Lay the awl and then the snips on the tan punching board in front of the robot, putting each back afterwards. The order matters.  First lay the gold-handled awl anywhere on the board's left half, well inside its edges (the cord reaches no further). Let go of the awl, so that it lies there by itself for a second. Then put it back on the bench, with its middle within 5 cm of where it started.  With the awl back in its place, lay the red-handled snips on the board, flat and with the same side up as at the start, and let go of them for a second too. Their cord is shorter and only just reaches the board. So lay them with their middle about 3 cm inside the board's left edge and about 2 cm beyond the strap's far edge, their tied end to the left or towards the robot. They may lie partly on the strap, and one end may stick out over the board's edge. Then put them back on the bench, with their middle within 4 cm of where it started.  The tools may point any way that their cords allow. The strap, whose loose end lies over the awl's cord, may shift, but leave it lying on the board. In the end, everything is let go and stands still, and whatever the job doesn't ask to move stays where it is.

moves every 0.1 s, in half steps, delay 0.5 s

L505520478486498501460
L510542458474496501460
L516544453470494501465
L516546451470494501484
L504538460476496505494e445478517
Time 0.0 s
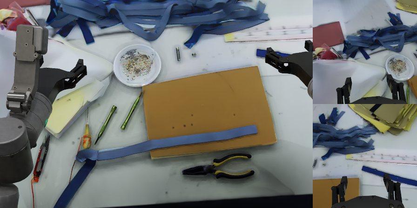C570 R564674344487560579598498518072e594660219 L451671336509556582599499489072e428663211

L506540458474496505500e461482520
L508546454470494505500
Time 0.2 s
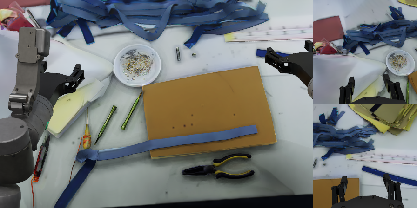C570 R564674344487560579598498518072e594660219 L451674333508562578600500491051e429663212

L508534466478498503500
L509532468480498501500e489494516
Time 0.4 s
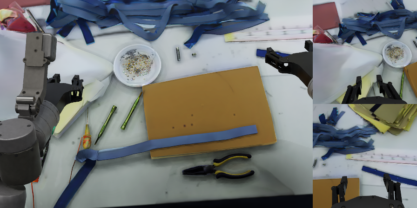C570 R564674344487560579598498518072e594660219 L453679329507569572600497493029e429663213

L506536464478496503500e406440544
L505534468480496503500
